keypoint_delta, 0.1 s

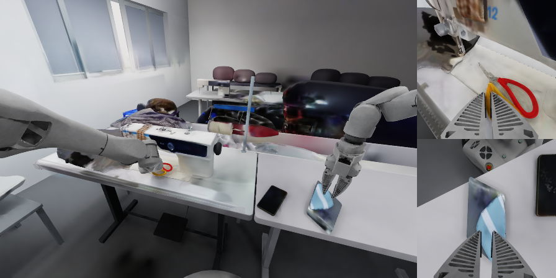R 490 506 502, 0 100 0, -73 0 68, 22. L -292 544 703, -26 71 66, 93 1 36, 10. Base. Camera 581, 0 46 89, 100 0 0

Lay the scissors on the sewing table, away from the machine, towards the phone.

R500500500497500503503500497 L497498494495500498505500501
